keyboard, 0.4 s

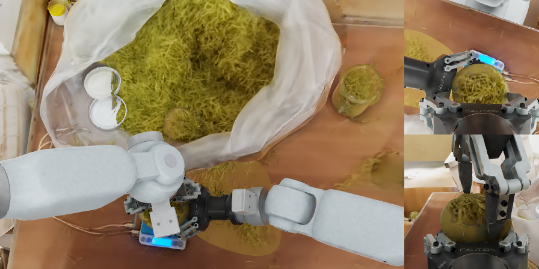R -94 1165 191, -90 43 6, 7 0 100, 84. L -76 1115 191, 0 100 0, -97 0 -25, 101. Camera 1250, 0 96 29, 100 0 0

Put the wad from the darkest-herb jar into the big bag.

R> d1 x11 L> a1 f1 x24
